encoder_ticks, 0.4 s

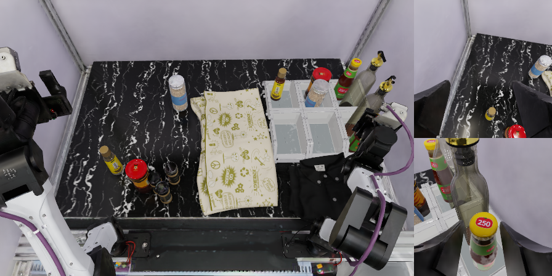R joints -29 70 27 39 0 0, 340 -495 184, 87 -49 -8, -49 -87 0, 50. L joints 25 57 100 -55 13 3, 230 380 462, 96 21 -20, 22 -98 1, 86. Camera -177 6 953, 51 2 -86, 0 -100 -2
1713,2848,2350,2491,2047,2047,50,2333,2692,3187,1417,2199,2079,86

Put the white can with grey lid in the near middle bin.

1733,2713,2432,2262,2059,2046,51,2333,2692,3187,1417,2199,2079,86
